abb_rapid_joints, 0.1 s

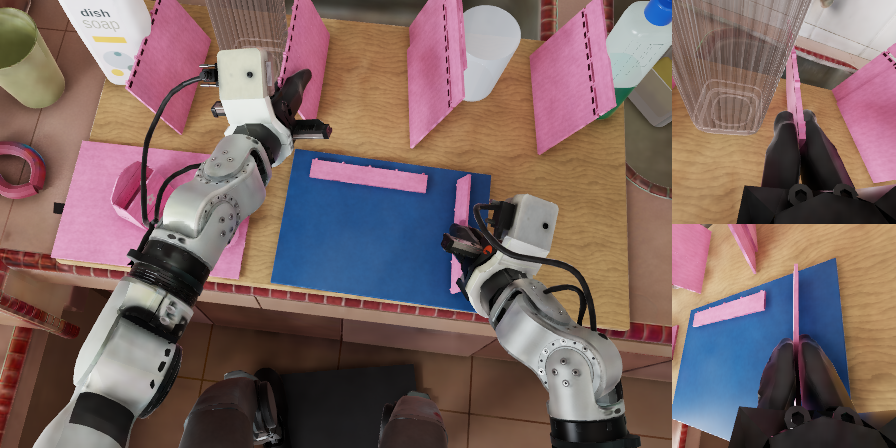R joints 2 -32 -9 -18 81 48 -29, 297 -202 32, 76 14 -64, -22 -87 -44, 2. L joints -58 2 -26 52 -50 17 13, 468 -35 81, 83 -36 -42, -23 -92 33, 3. Camera 91 -47 698, 32 -3 -95, -9 -100 0
T_ROB_R: MoveAbsJ [2.4,-32.0,-9.0,-17.9,80.9,48.0,-29.4], vmax, fine, tool0;
T_ROB_R: g_MoveTo 2.1;
T_ROB_L: MoveAbsJ [-58.2,1.9,-26.5,51.6,-49.9,16.6,12.8], vmax, fine, tool0;
T_ROB_L: g_MoveTo 2.8;

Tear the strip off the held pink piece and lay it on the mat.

T_ROB_R: MoveAbsJ [2.3,-32.4,-9.7,-18.4,82.1,48.6,-30.2], vmax, fine, tool0;
T_ROB_R: g_MoveTo 22.5;
T_ROB_L: g_MoveTo 16.1;
